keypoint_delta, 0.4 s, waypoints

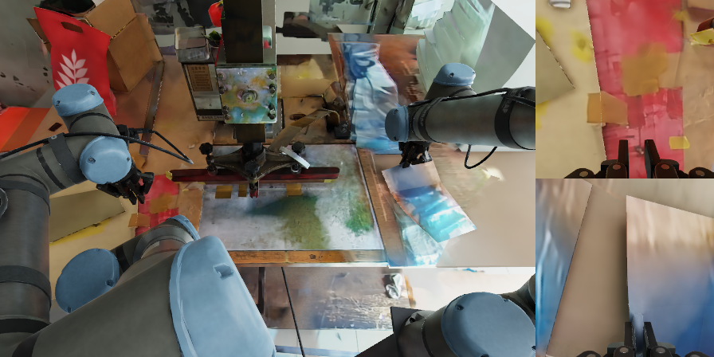R 422 697 597, 0 100 -1, 31 -1 -95, 9. L -347 628 423, 0 100 0, 99 0 14, 16. Camera 739, -1 79 61, 100 1 0

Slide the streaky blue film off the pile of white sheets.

R431482435495499486505500512 L500500500496500499504500501
